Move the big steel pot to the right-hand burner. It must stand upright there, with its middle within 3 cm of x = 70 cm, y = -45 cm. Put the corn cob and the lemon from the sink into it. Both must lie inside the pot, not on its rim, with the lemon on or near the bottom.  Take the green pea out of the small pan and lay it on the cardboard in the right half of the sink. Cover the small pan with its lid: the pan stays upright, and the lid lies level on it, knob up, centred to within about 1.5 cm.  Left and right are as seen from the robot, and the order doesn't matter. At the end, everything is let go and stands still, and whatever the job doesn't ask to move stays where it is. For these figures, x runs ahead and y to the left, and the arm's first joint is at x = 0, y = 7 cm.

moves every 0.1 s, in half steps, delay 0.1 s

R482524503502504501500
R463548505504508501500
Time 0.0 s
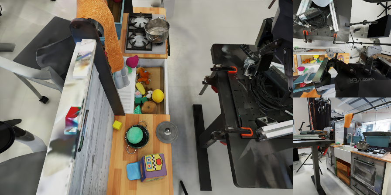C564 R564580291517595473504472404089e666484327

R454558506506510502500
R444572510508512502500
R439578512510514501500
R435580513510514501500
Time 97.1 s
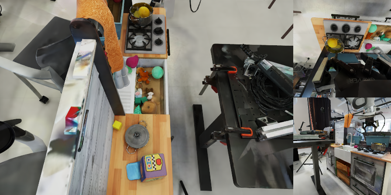C564 R510648451467594499504500400090e612535383

R497502503
R497502503
R497502503
R497502503
R497502503
R497502503
R497502503
R497502503
R497502503
R497502503
R497502503
R497502503
R499504502
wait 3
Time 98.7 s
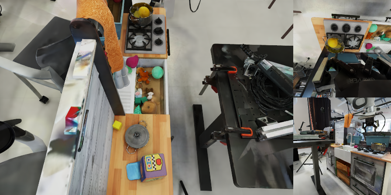C564 R509649451466594499503500400090e612536383

hold
hold
hold
hold
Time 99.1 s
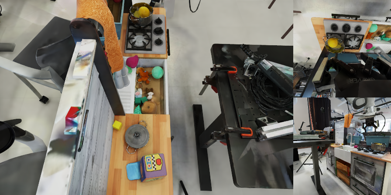C564 R509649451466594499503500400090e612536383

hold
hold
hold
hold
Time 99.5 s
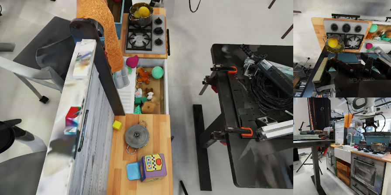C564 R509649451466594499503500400090e612536383

hold
hold
hold
hold
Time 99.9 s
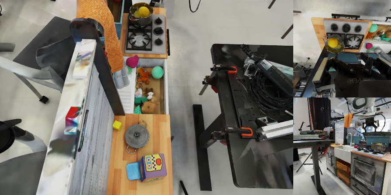C564 R509649451466594499503500400090e612536383

done
